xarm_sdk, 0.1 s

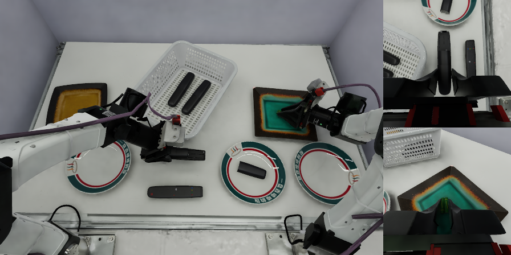R 422 -327 31, 62 74 -27, 75 -66 -10, 19. L 252 59 82, -6 -75 -66, -100 9 0, 35. Camera 1 5 707, 47 -1 -88, -2 -100 1
right.set_servo_cartesian([421.5, -326.7, 30.8, -160.3, -73.5, 29.8])
right.set_gripper_position(183)
left.set_servo_cartesian([252.4, 59.2, 82.3, -179.7, -48.6, -95.3])
left.set_gripper_position(349)

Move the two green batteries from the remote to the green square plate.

right.set_servo_cartesian([435.3, -332.8, 39.2, -181.3, -77.3, 51.1])
right.set_gripper_position(50)
left.set_gripper_position(0)
